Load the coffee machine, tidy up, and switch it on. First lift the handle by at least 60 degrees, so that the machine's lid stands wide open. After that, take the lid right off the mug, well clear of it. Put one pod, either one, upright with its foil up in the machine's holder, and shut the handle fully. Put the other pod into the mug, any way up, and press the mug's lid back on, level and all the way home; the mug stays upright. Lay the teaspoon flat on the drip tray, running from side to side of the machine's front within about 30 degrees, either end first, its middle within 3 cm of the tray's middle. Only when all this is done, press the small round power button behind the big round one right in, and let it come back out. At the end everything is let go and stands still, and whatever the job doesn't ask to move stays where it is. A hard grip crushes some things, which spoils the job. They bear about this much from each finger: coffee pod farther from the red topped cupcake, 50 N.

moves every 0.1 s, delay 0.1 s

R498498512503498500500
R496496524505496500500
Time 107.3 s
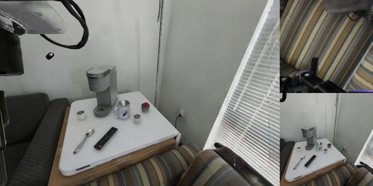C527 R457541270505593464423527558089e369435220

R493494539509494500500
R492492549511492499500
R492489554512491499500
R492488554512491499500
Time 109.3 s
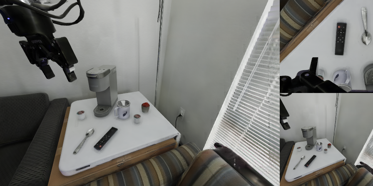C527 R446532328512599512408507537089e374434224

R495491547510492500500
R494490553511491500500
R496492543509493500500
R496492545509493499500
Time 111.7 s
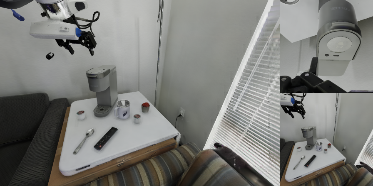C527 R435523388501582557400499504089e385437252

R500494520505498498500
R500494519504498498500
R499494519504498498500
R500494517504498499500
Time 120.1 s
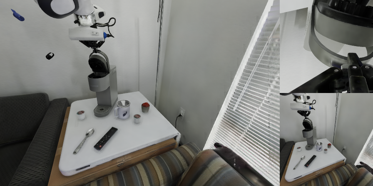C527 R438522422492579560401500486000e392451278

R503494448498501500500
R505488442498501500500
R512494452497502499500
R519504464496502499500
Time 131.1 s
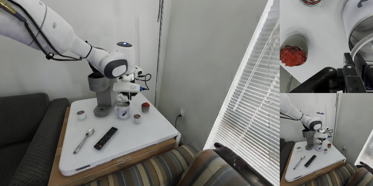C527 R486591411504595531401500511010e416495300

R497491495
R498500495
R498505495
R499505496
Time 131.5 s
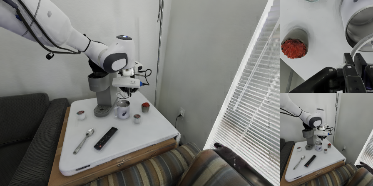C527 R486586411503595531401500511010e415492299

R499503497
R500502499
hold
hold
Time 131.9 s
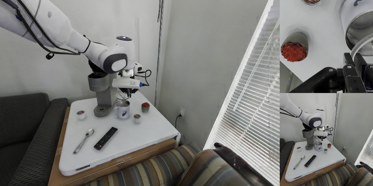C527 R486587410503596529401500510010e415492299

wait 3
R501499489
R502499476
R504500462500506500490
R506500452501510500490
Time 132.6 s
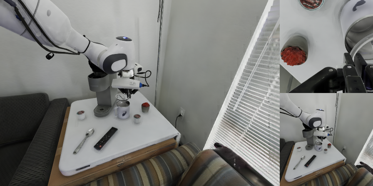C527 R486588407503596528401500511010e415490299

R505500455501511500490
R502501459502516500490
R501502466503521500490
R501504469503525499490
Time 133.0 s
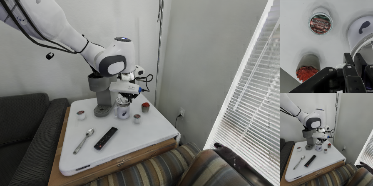C527 R488588396506596526403500523010e413481295

R500505471502527499490
R501505472502528499490
R502504473502528499490
R503503473503528498490
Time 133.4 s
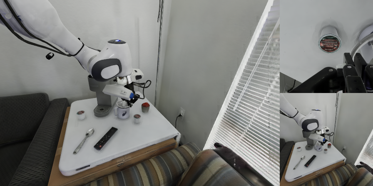C527 R489591388513596523412500547010e409476295

R504503473503528498490
R504504473503528498490
R504504473503528498490
R505504474503528498490
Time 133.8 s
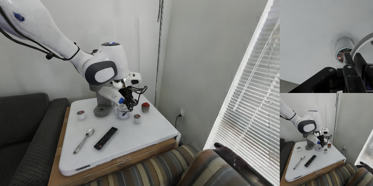C527 R490593380519596519428501569010e405474296

R505505474503528498490
R505516475503525498490
R505527476503522498490
R506528482502516497490
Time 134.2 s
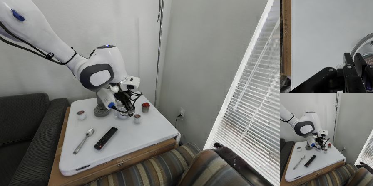C527 R491595372523596513449501586010e400474297

R508536487502510497490
R508542491502506496490
R508541495502504497490
R507541497503502497490
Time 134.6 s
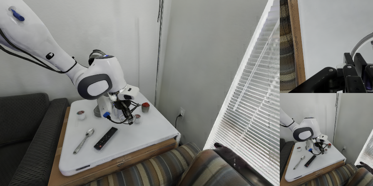C527 R491604366525596510459501591010e400477299

R507538499503501498490
R508532501504501498491
R509527503504500498490
R509519506504500498491
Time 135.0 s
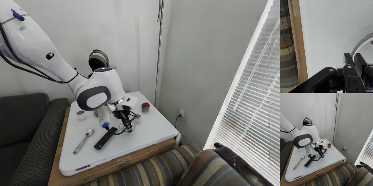C527 R490614363526596509460503592010e402482301

R509516508504500498490
R508515509504499499490
R508515509504499499490
R508513508504499499491
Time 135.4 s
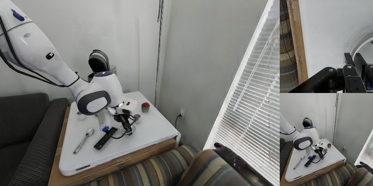C527 R490618362526596509461502592010e403484302

R509514508504499498490
R509514508503499498490
R509516509503499498491
R508514509503499498491
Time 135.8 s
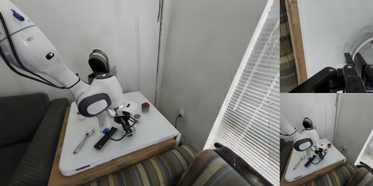C527 R491620362526596509461502592010e404486302

R508512509504499498491
R508509509504499498491
R508507509504499499491
R508506508504499499490
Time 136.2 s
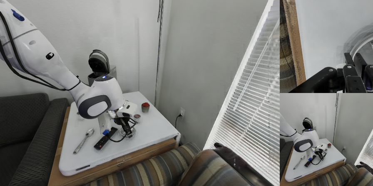C527 R491622362526596509461503592010e404487303

R508506508504499499491
R508506506503499499491
R506505504
R503503503
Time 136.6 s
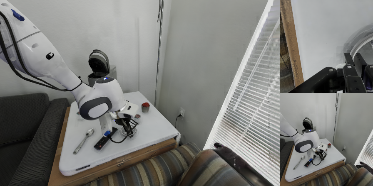C527 R492623363527596511461500592010e405488303

R500501502
R498500501
R498499500
hold
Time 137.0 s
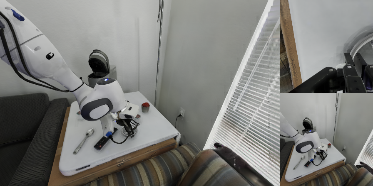C527 R493623364527595512460499592010e406490303

R499499499
R499499498
R499499499
R499499498
R499499499
R499499499
R499499498499500500514
R499499498499500500510
R499499498499500500510
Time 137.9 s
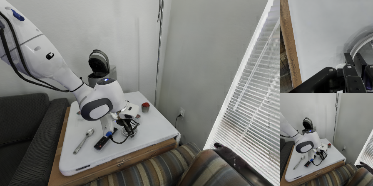C527 R493623364527595512460499592014e406490303

R499499498
R499499498
R499499498
R499499498
R499500498
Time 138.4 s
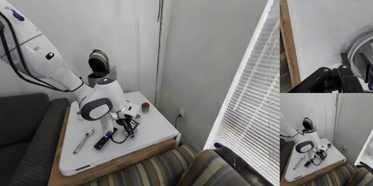C527 R493623365527595512460500592020e406490303

R499500498
R499500498
hold
R500488499
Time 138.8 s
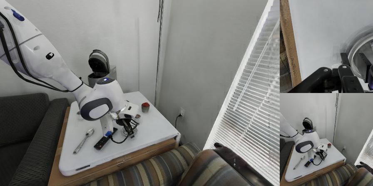C527 R493623364527595512460500591020e406489303

R500476499
R499454502500499500500
R497436503500497501500
R496435509501490501508
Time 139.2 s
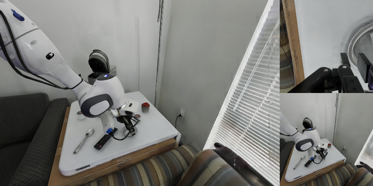C527 R494617365529595512459501591020e404486302

R496440513501483502508
R497460516500477502514
R500478518500474502507
R502490521501473502513
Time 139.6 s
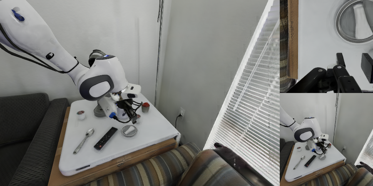C527 R494601369526595515445502584033e404476297

R505495525501472502507
R507495529502471501513
R509493532502471501507
R510493533503471501512
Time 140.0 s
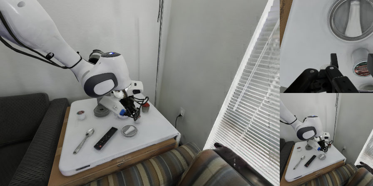C527 R494599374520596521425502566048e410475294

R511494534503472501507
R513496534503472500513
R514497534503472500508
R514499535503472500515
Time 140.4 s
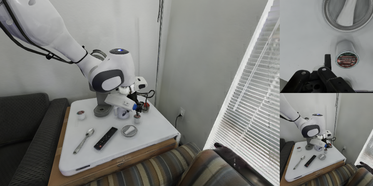C527 R494597380512596525410500543062e416477291

R515499534503473500509
R515500529503480500507
R515503526503487499500
R514506523503492499500
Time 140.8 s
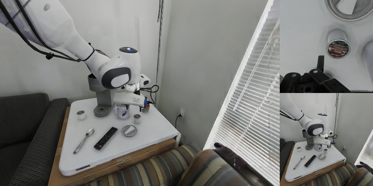C527 R495596386506596527402500521075e421481291

R512508522503494499500
R511508520503495500500
R512507519503496500500
R512506518504496500500
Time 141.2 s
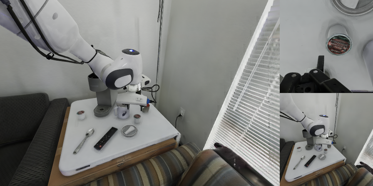C527 R496599390505596527401500515075e422486292

R513505518504497500500
R512503515504497500500
R511501512503498500500
R510500510503499500500
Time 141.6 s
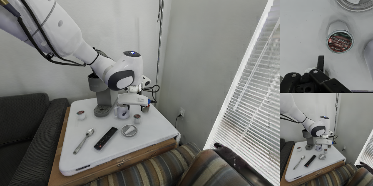C527 R496600392504596528401501513075e423489293

R510499509503499500500
R510499508503499501500
R509499508503499501500
R509499507
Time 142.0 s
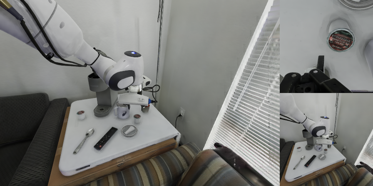C527 R497600393504596528401500512075e424490293

R507500505
R503500503
R499500502
R497500502
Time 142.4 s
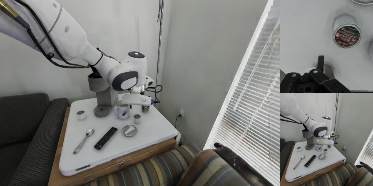C527 R500600394503595530401499512075e426493292

R497499501
hold
hold
R499500498
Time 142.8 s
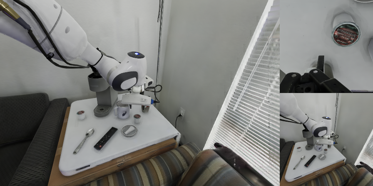C527 R499600395503595531401499511075e426493292

R499500498
R499500498
R499500498
R499500498
R499508499504500499500
R500517499508500498500
R500525501512501498500
R500529501514501499500
R501527500514501499500
R503520500512501499500
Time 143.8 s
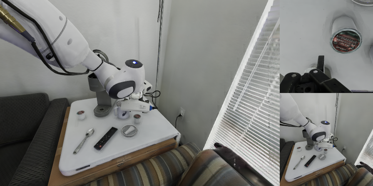C527 R498607395504592538401500510075e427495292

R503514501509502499500
R503510502506502499500
R502508502505502499500
R501507503504502500500
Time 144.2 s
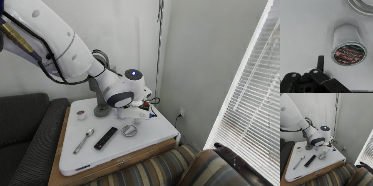C527 R498612395504590543401500510075e430497290

R502508502504502500500
R504508502504502500500
R505509502504502499500
R505507503504502499500
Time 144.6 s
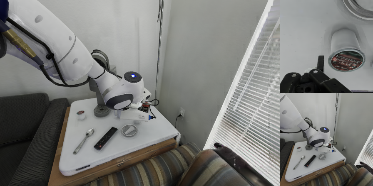C527 R497615394504590543401500510075e430499290

R506504504504502499500
R506501505504502499500
R506499505504502499500
R506499505504502499500
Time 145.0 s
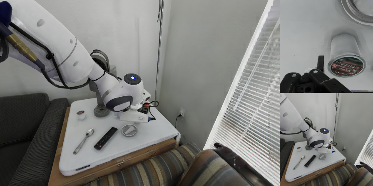C527 R497616394504590543401500510075e431499290

R506499505504502499500
R505500504504502500500
R504501503503501500500
R503501501
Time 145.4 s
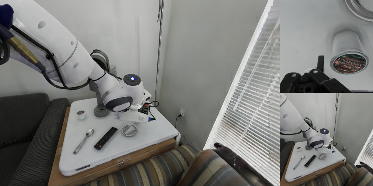C527 R498616395505589545401500512075e431500290

hold
hold
R499499501
R498499501
